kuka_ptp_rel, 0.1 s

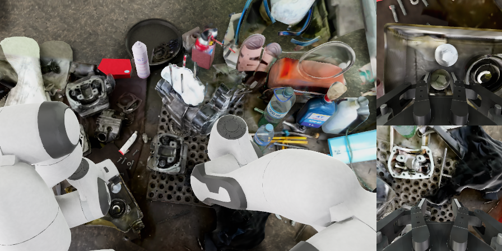R joints 16 -3 8 -162 1 158 60, 338 -103 207, -1 -1 -100, -99 -14 1, 48. L joints 16 39 -6 -163 -10 202 28, 281 305 26, 0 0 -100, -79 -61 -1, 35. Camera 60 8 1182, 40 -1 -92, 2 -100 2

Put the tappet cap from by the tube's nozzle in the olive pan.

L: PTP_REL {A1 -0.15, A2 -0.73, A3 -0.05, A4 -0.21, A5 -0.16, A6 -0.50, A7 -0.08}
L: GRIP(45.8)
